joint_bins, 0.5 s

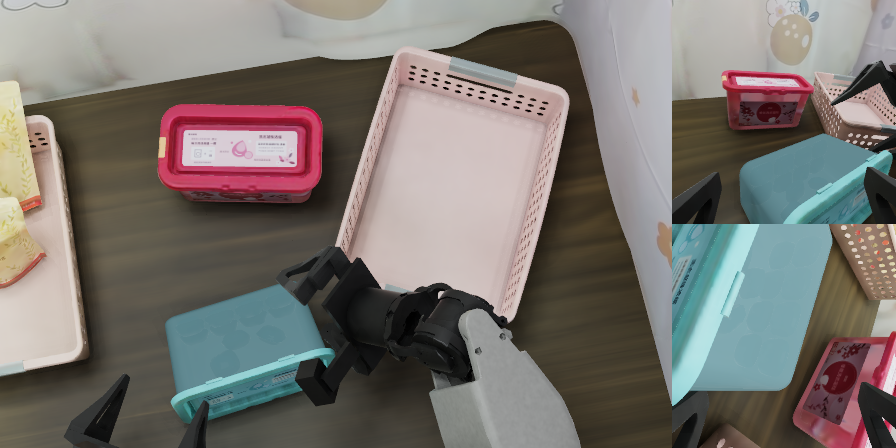R joints 15 -6 20 118 70 24 63, 399 42 102, 35 64 -68, 59 41 69, 89. L joints -51 33 -2 -124 29 -14 10, 312 202 144, 88 -47 -9, -45 -88 18, 90. Camera 153 44 1257, 28 -4 -96, -13 -99 0

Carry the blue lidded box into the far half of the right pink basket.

128 128 128 128 128 128 128 252 128 128 128 128 128 128 128 253
